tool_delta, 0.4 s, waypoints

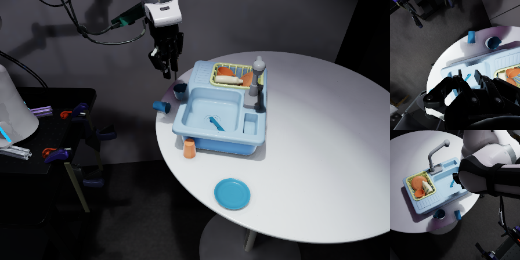R -68 463 714, 7 100 1, 48 -4 88, 37. Camera 686, 0 70 72, 100 0 0

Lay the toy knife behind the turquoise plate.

R384532627506505560501
